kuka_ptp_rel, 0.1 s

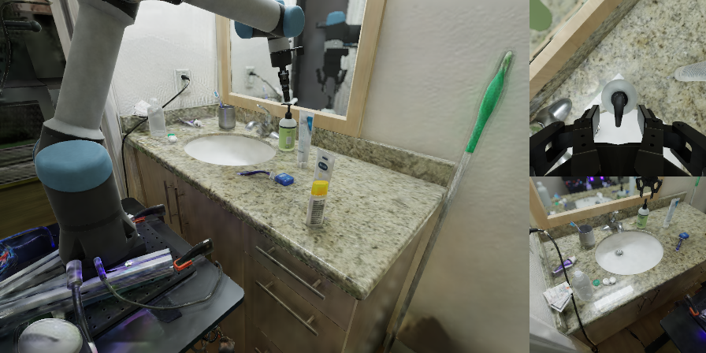R joints -184 -65 75 -108 -99 44, 706 45 212, 13 -16 -98, -76 -65 0, 44. Camera -92 -575 375, 66 60 -45, 68 -73 3

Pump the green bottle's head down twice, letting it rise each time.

PTP_REL {A1 -0.34, A2 0.48, A3 -1.04, A4 1.36, A5 0.75, A6 -0.37}
GRIP(39.7)
